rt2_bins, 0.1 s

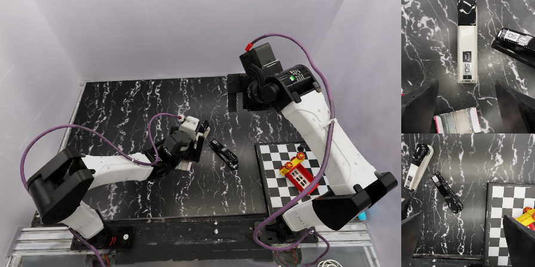R 309 -184 312, 66 1 -75, 2 -100 1, 92. L 308 5 89, 78 -36 -51, -43 -90 0, 67. Camera -129 -37 835, 55 0 -84, -3 -100 -2

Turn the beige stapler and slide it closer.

0 128 128 128 128 128 128 2 132 126 124 128 128 128 72
